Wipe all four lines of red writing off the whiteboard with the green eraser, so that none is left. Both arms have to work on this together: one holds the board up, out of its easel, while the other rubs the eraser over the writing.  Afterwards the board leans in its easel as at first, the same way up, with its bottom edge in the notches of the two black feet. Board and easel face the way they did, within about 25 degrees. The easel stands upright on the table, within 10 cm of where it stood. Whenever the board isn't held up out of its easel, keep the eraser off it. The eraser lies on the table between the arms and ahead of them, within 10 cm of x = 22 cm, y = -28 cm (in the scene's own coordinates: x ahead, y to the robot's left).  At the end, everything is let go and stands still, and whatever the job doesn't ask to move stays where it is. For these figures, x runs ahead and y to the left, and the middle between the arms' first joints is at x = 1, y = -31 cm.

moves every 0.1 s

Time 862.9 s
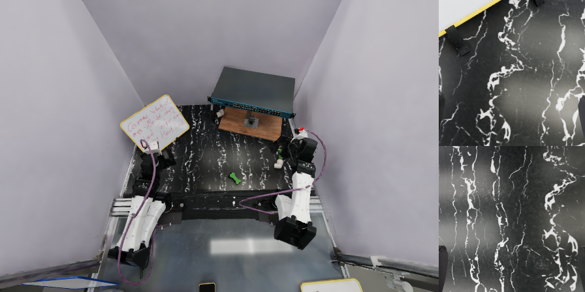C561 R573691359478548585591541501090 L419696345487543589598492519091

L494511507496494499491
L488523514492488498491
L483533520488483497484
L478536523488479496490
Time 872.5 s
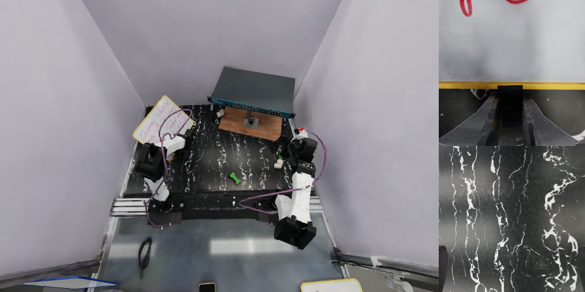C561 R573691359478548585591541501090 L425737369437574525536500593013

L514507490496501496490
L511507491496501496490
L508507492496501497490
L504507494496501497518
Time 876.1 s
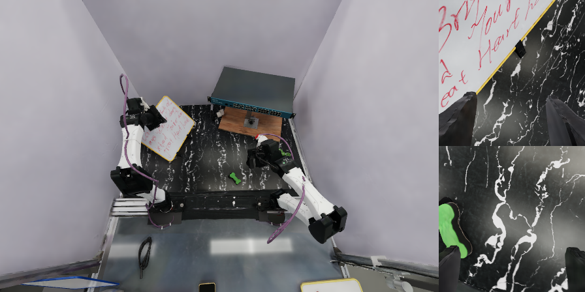C561 R542706344466576556592515536073 L413680389508571570583456535047

R486495497499497495500 L458459517511509511506
R481495495499495494500 L454453521512511510500
R485493498500496496500 L455461517512506511500
R483495497499496495494 L456465515512509510500
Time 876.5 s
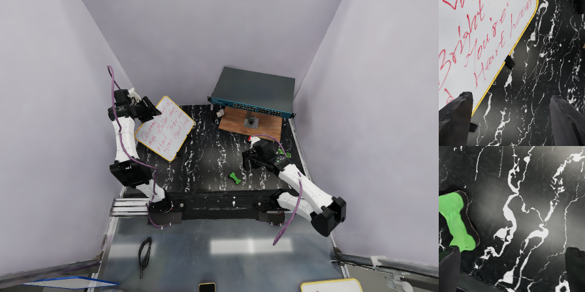C561 R536708342467580550590511542072 L407671395519565574585451522052

R480497495498494493494 L457468515513513509500
R481495496499495494500 L458470515512510510500
R477498494498493493500 L455481515514511510500
R477499493498493493500 L460492511514514509500
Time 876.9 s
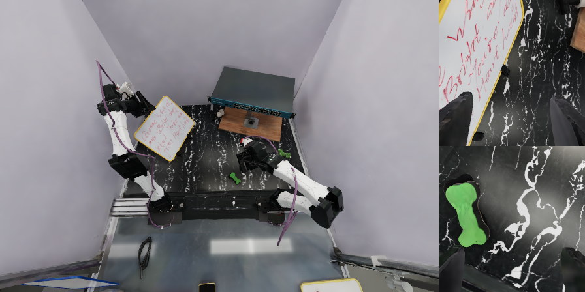C561 R530710339469584543587507549067 L401666400532558574584446506052

R472499492497491492494 L461502513516517508500
R472499492497491492494 L459509514517516508500
R479498494498494493495 L463513510515513509500
R484496496499496494500 L469510509516511511500
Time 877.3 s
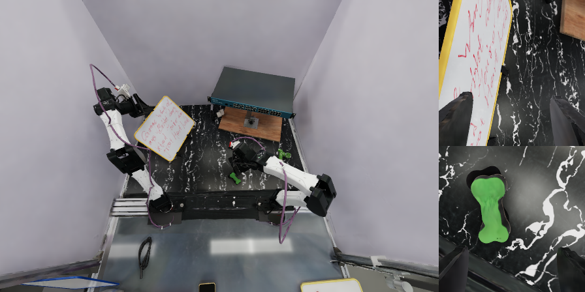C561 R522713336471589535581503559061 L397672403550550571579439488052

R487495497500497496500 L471506508516508512500
R489494498500497496500 L471504508515506513500
R491494499501498497500 L469505508513503513500
R492494499501498497500 L468508508511502513500
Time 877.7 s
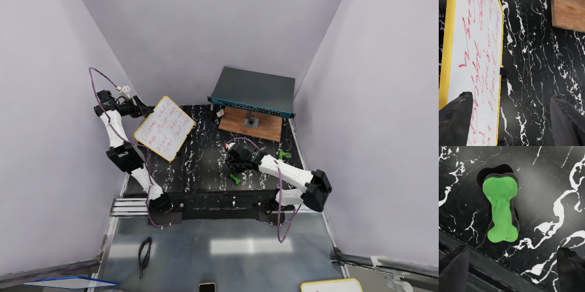C561 R519714334473591532579501562061 L396675405558544569575438476052

R493494500501498498500 L468507507511500513500
R492493500501498498500 L468503506512500514500
R492493500501498498500 L469500505512500514500
R492493500 L470500505511499514500
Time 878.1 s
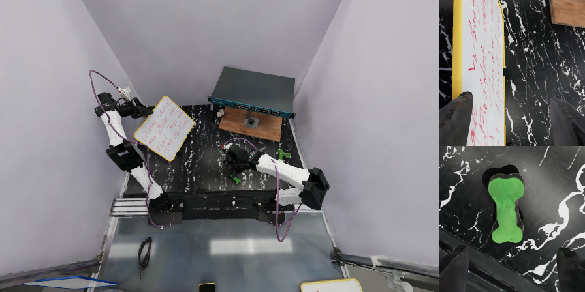C561 R517715334474592531577500564061 L395678406562540567573438470052

R495492500 L470501505509497514500
R497492501 L472498504508496514500
R498491502 L472495502508495514500
R498491502 L472495502508495514500
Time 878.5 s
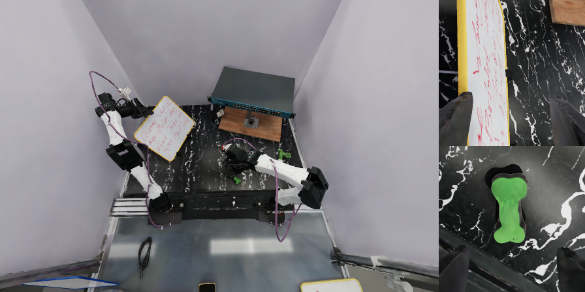C561 R516715333475592530577500564061 L395679406563539567572439468052

R498491502 L472496503507495514500
R498492502 L474496503507495514500
R499495501 L480496503505495512500
L488500503502496509500
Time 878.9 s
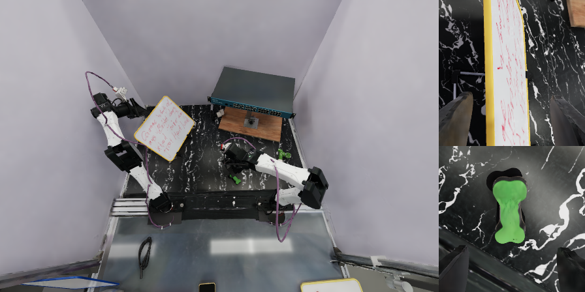C561 R516713334475591532577499564061 L389678406558540571578446467052

L494501502501497506500
L498499501500498504500
L501497499
L503497498
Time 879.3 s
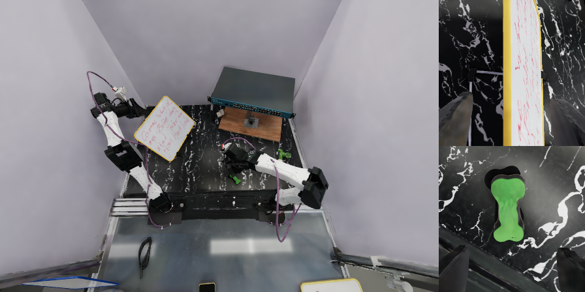C561 R516713334475591532577499564061 L387679407554543572581450469052

L504496498
L504496497
L503497498
L503499498
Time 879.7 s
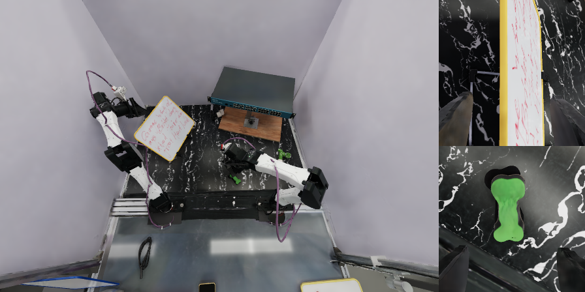C561 R516713334475592532577499564061 L387677407554543573582452469052

L502502499
L502503499
L501503499
R501515497500499500495 L503506501498500494500
R504529493500498500495 L505508502497500492500
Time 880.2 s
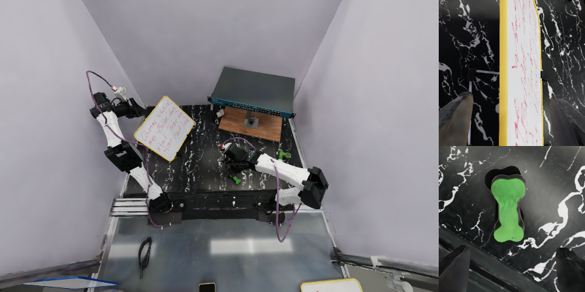C561 R516713334475591532577499564058 L387678406554543572581450470052

R505537492 L505508503496500490500
R508546490499497500495 L506506505497500490491
R505541493501497502495 L506506507498501489491
R501537495502497503500 L506509508498501489493
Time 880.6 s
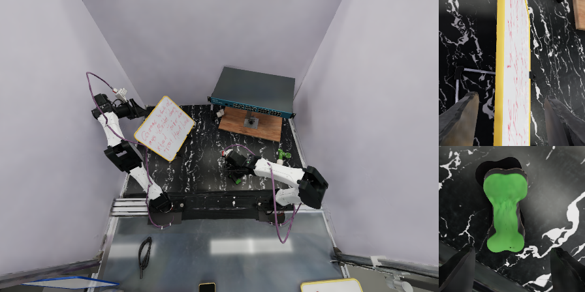C561 R519726330477593530576498565052 L388679406556542572577443472044

R499526496502497503500 L504510507498501491500
R497522499502498504491 L506512508498501492483
R497521501502498503491 L507513509498501492483
R500524499501498502493 L509514509498501493487
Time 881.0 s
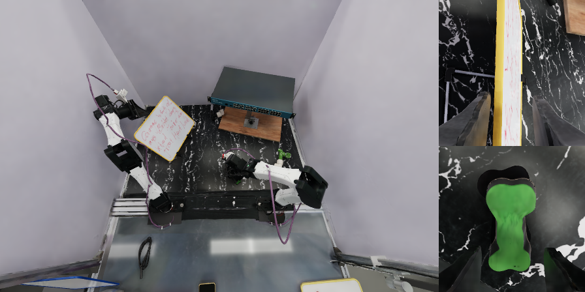C561 R518732330474592531575499566044 L389682407558540571574438474027

R502524498 L510512508499501494500
R502520498 L509509508500501495500
R502518498 L507505507501502496500
R502517498 L506499506502502496500
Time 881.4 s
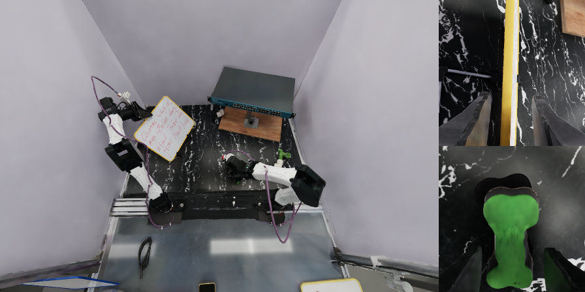C561 R518736330474591531575499566043 L391686408559540570572434476027

R503517497 L506498506502502497500
R504518497 L507500506501502496500
R504515497 L507501505501502497500
R504512497 L506502504501502497500
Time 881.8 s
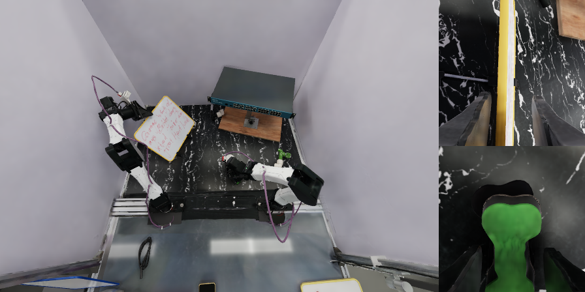C561 R518738330473591531575499566043 L392685409560538570571434476027

R504509497 L505502503501501497500
R505508496 L504501503
R506508496 L504499502
R506508495 L503495502
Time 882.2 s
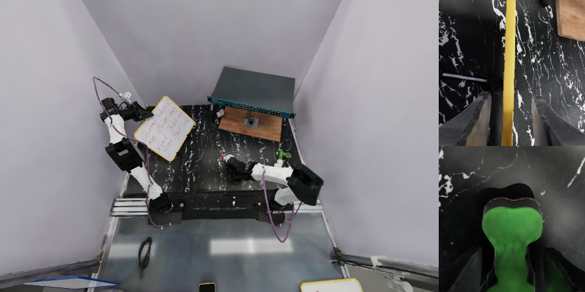C561 R518739330473591532575499566043 L392687410560538570570432477027

R505507496 L503495502
R503504497 L503496501
L502498501
hold
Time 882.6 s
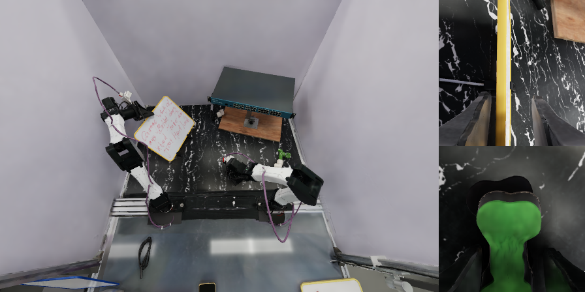C561 R519740330474591531574499567043 L393686410562536570569432475027

hold
hold
hold
hold
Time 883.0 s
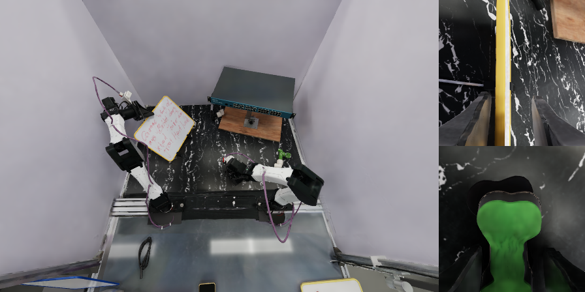C561 R519740330473591531574499567043 L393686410562536570569432474027

hold
R500501499499501499460 L500503499
R500501499499501499460 L500505499
R500501499499501499469 L500505499500500501488
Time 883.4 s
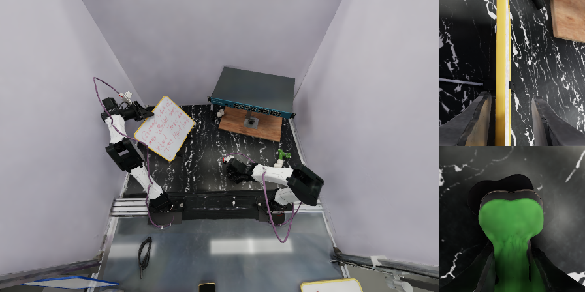C561 R519740330474591532574498567024 L394686410562536570569432475025

R500501499499501500476 L499503500500500501488
R500501499499501500476 L499502501500500501491
R500501499499501499476
hold
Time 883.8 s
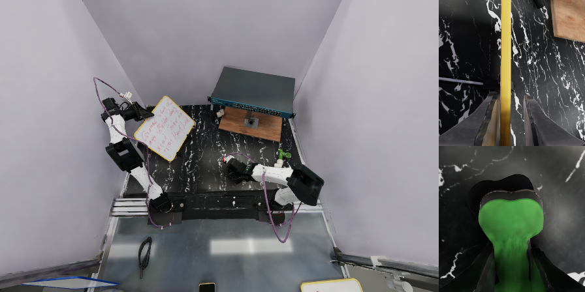C561 R519740330474591532574498567024 L394687410562536570568432475015

hold
L499501501500500501484
L499501501500500501484
L499501500500500501491
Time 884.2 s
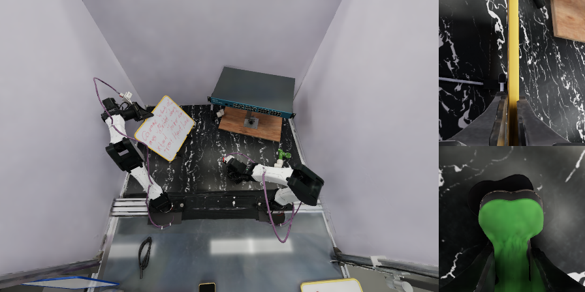C561 R519740330474591532574498567024 L394687410562536570569432475005

L499501501500500501495
L499501501500500501495
L499501500500500500495
hold
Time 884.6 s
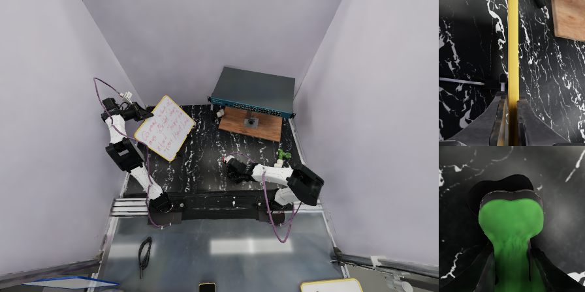C561 R519740330474591532574498567024 L394687410562536570569432474005

hold
R500486499499500500490 L497494502
R499471499 L494487503500500501495
R498459500 L492482504
R490442507503497505490 L495473500
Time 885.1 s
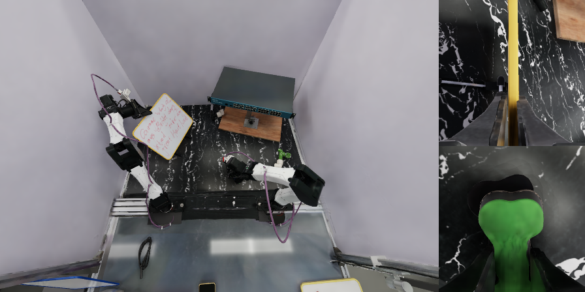C561 R519736329475592529574499567024 L392682411560537571571435473005

R482430513507494510490 L500468494
R481432514508492511490 L513475484497499496495
R482437515508491511490 L524483476496499494495
R485446514508491509490 L531494471495499493495
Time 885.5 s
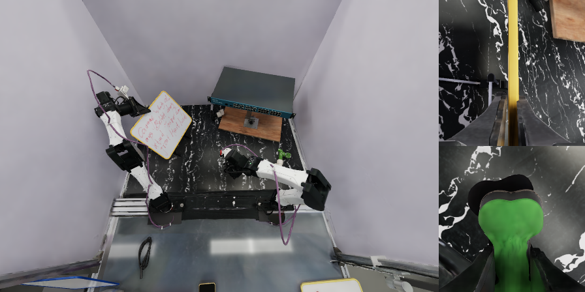C561 R512720332462587533570503572024 L394677407560539570572436475005

R486449514508491509490 L536488468497498494495
R485447515509491510490 L539480471502498496495
R483443516510491511490 L539479471504497496495
R482439517510491512490 L538482472504497496495
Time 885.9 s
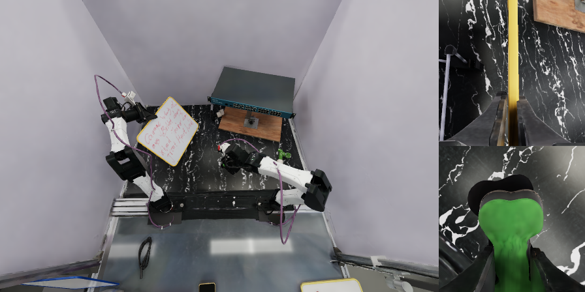C561 R507709335454582534564505576024 L406676397560540569571434477005

R482438516511490513490 L537486474503497495495
R483439515510490513490 L535489476502497495495
R484441515510490512490 L536491476502496495495
R483441515510491512490 L536491475502496495495
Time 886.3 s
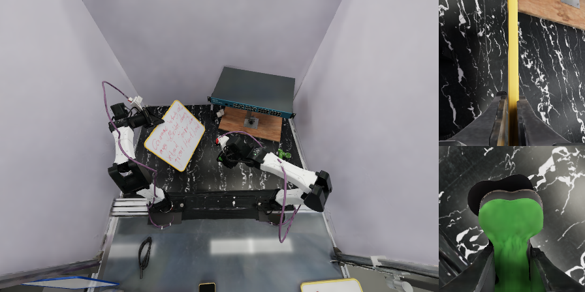C561 R501696339443574535558507582024 L418675388559539570571433477005

R482441515511491512490 L536491475502496495495
R482443515510491512490 L535490475502496495495
R482445515510490511490 L534491476502495495495
R483445515510491512490 L534493477501495495495
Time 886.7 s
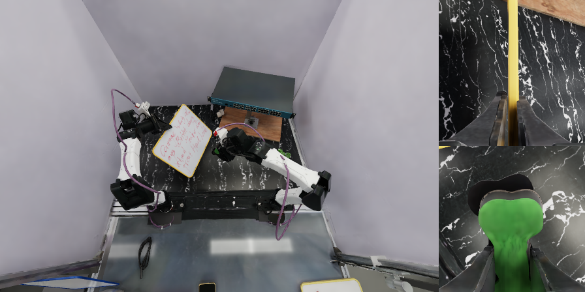C561 R495683343433566534551507586024 L430674378559538571571433477005

R483443514510491512490 L534494477500495495495
R483443513511490512490 L534494478501494495495
R482441514511490513490 L532495479501494495495
R482441514511490513490 L532496479501493495495
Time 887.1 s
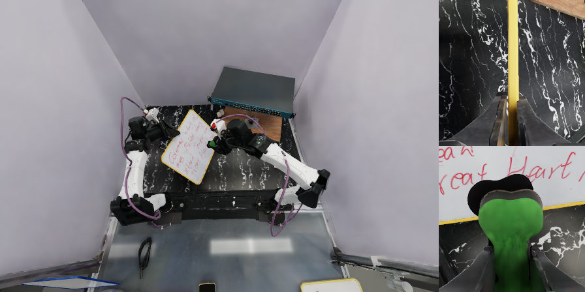C561 R489671347424557532543507590024 L442674368559538571571433477005

R483441514511491513490 L531495481501493494495
R484443513511491512490 L528495485501492494495
R489452509510493511490 L519494493501492494495
R491456508509494510490 L508493503501492495495
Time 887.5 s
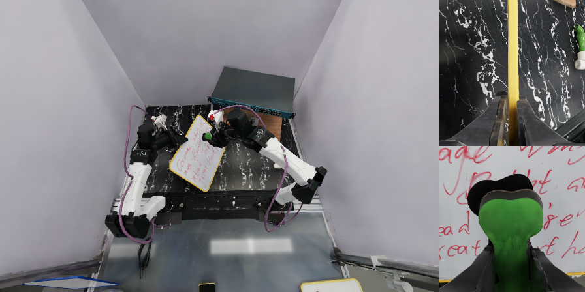C561 R484661350418549529537506593024 L453674359559538571570432478005

R493460507509494509490 L500493511502493495495
R492458509509495509490 L497495513502493495495
R494460508509495509490 L498495512502495495495
R496463507509496508490 L499494511502496495495
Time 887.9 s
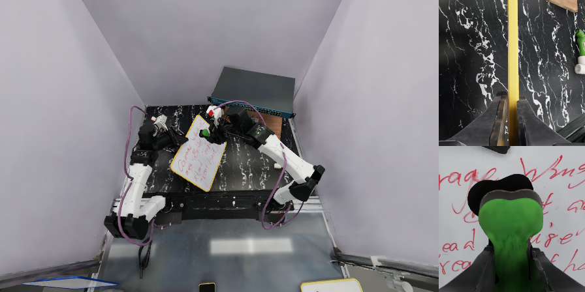C561 R482655351415544527533506594024 L452674359557539572571432481005

R497466506509497507490 L500493511503497495495
R497466506509497507490 L500493510503497496495
R498467506509497507490 L500493510504498497495
R498467506508497507490 L499494508504498498495
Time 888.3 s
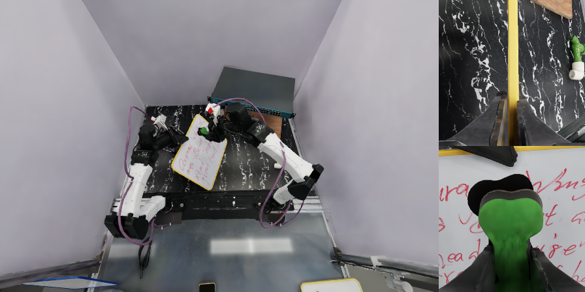C561 R480652352413542526531505595024 L453673360557537574569430482005

R499468506508498507490 L499494506503499499495
R500471505508499506490 L499496504
R502474504507499505490 L499498502
R502475503507499505490
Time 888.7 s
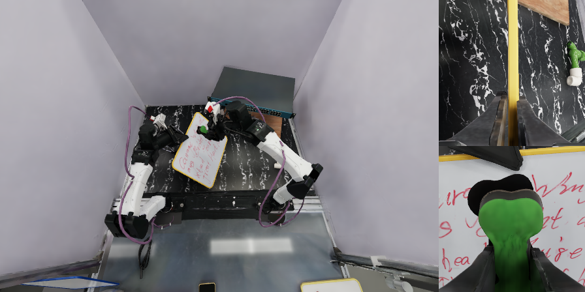C561 R479651352412541525530505595024 L452673362556535575568429482005

R502475504507499505490
R503477503507499505490 L500498499
R503477504507500505490 L500498499
R503479503506500504490 L500498499
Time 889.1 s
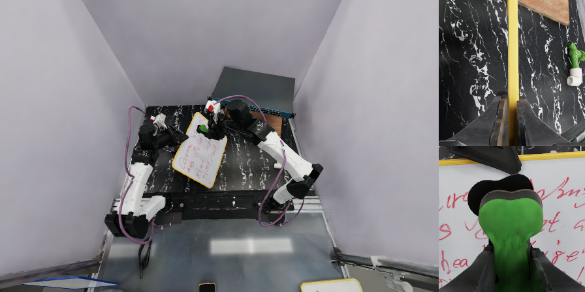C561 R480649353412539526529504596024 L452673362556535575568429482005

R502482502505500504490 L500498499
R501487500504500503490 L500498499
R501494500 L500498499
R501498499 L500498499
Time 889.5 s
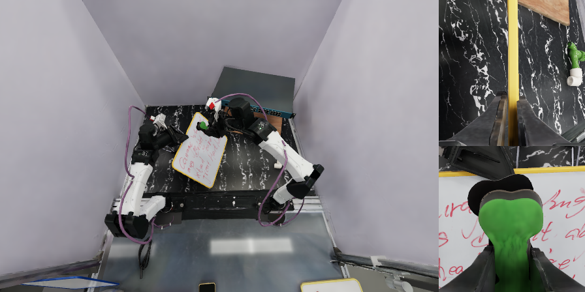C561 R479645354410535527529501596024 L452673362556535575568429482005

R501499498
R502500498 L500498499
R502500498
R502501499 L500498499
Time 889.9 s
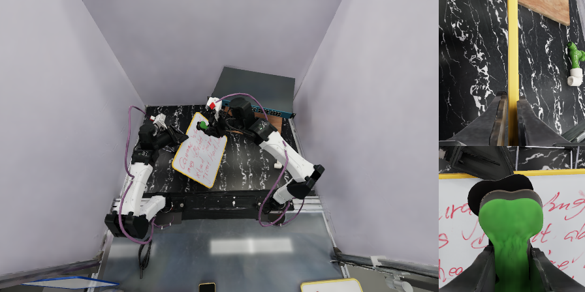C561 R480644353410534527529500596024 L452673362556535575569429482005

R501503500 L500498499
R500505501
R500507501
R500507501
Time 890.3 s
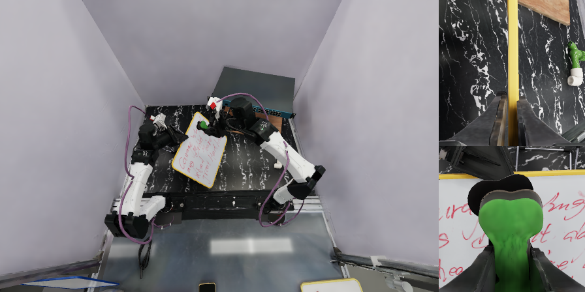C561 R480644353410534527529500596024 L452673362556535575569430482005

R500506501
R500502501
hold
hold
R500514494
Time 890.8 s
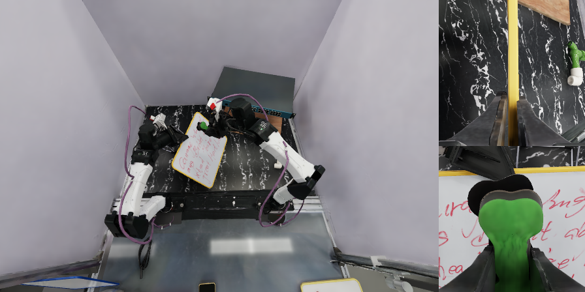C561 R480645353410535527529500596024 L452673362556535575569430482005

R499527486500500500490
R500534482
R497532477501499502490
R495524477503499505490
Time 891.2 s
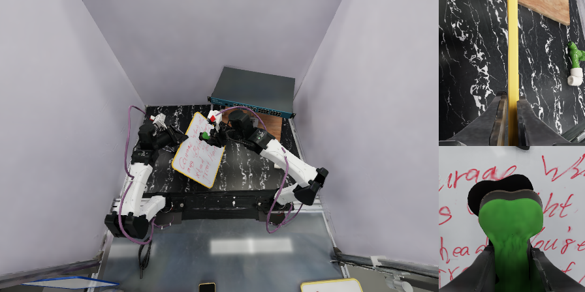C561 R481659347411539525528502596024 L452672362556535575569430482005

R495521480504499506490
R495523480503500506490
R493523481503500506490
R493524482503501506490
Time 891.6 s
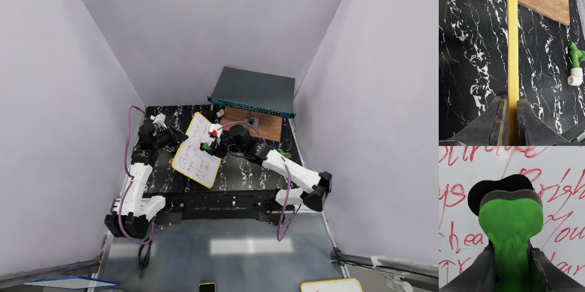C561 R482670340410537525527501596024 L452672362556535575569430482005

R494526481503500505490
R494526481503501506490
R495523482502501506490
R494524481502501506490
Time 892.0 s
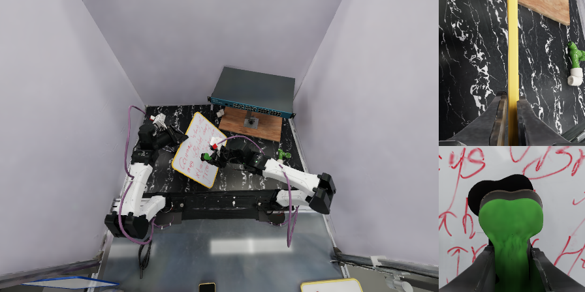C561 R482682333410536524526500597024 L452672362556535575569430482005

R494524481502501506490
R494524482502501506490
R494526481502501505490
R494526482502502506490
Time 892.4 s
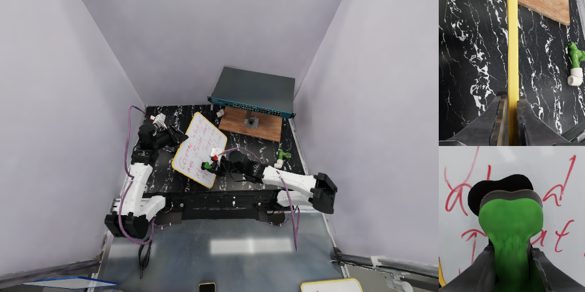C561 R481693326409536523525500597024 L452672362556535575569430482005

R494523483502502506490
R492525484502502506490
R488525486502502506490
R486525488502502505490
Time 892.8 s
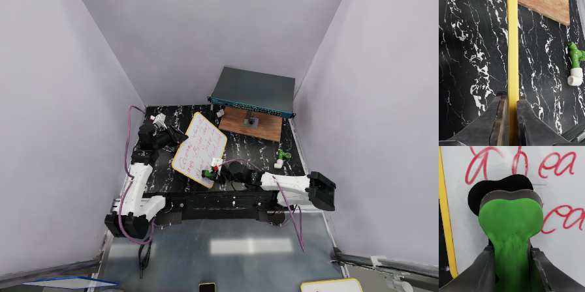C561 R481703320409533523524499597024 L452672362556535575569430482005

R487526492501502504490
R491522496500502503490
R494507514500503504490
R497498529500502503490
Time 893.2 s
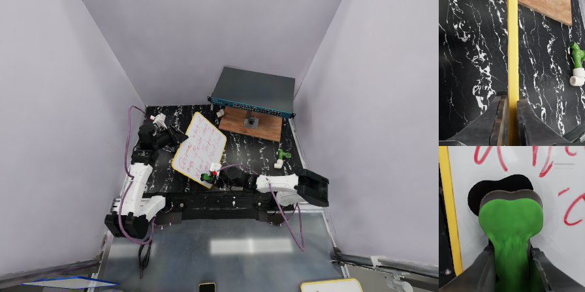C561 R479710319408532524525499597024 L452673362556535575570431481005

R499494542
R498493537
R496491533501497502490
R496491532501495501490
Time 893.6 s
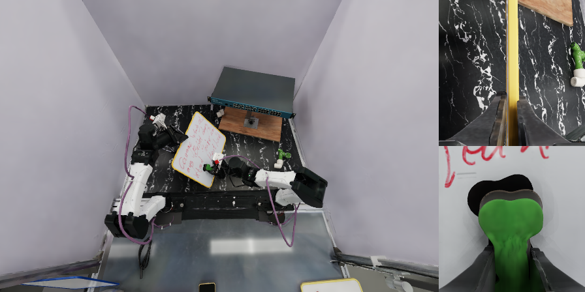C561 R481709332410532529531500595024 L452673362555535575570431481005

R499492537501494501490
R498492532501495501490
R499495530501495501490
R500497529501494500490
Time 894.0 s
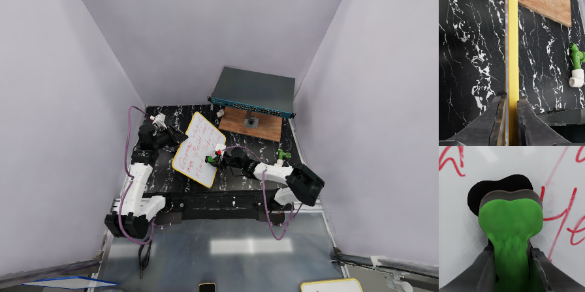C561 R483708344409531529531501595023 L452673362555535575569430482006

R501497536501494500490
R500496532501495500490
R501497532501495500490
R501499531500494499490
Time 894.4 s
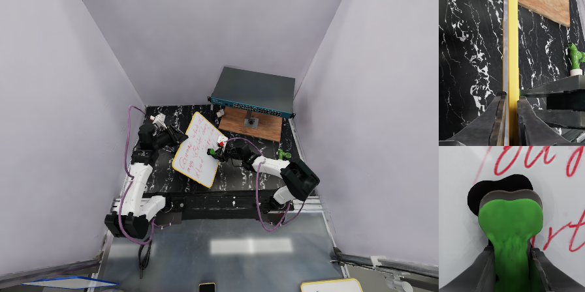C561 R486707355409529530531500595023 L452672362556535575569429482006

R502500537500494499490
R502501531499495499490
R503502530499495499490
R503503529498495499490
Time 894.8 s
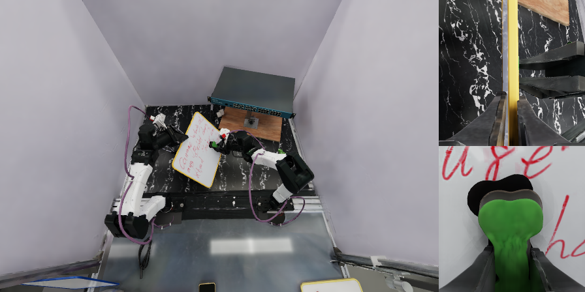C561 R488707367409529530531500595023 L452672362556535575568429482006

R503502536499494499490
R503503531499496498490
R505504532498496498490
R504505530498495498490
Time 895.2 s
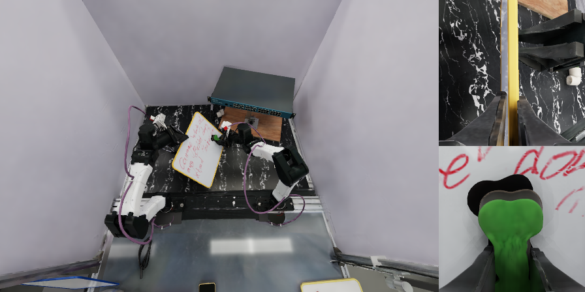C561 R490706378409529530531499595023 L452672362556535575568429482006

R504503537498494499490
R504505530498495499490
R493495519497496498490
R479483507496496498490
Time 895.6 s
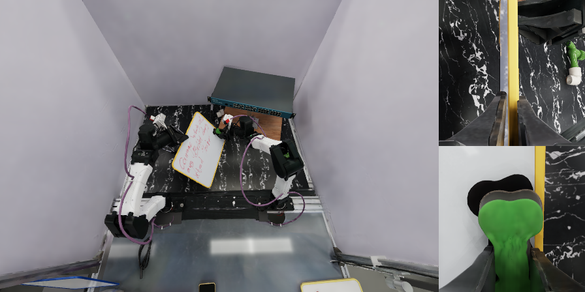C561 R492705389409529530531499595023 L453672362556535575568429482006

R466469503497495499490
R460465502498496499490
R468483485496497498490
R477503470493499497490
